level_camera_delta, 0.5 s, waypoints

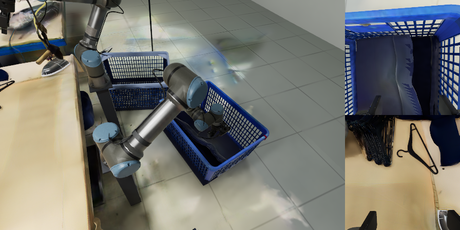R -891 485 1001, -46 87 -18, -39 -1 92, 88. L 339 1109 760, 19 98 3, -83 18 -53, 75. Camera 911, 2 76 65, 100 -2 0

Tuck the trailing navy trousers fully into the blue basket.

R500500500500500500501 L498496498500500500499
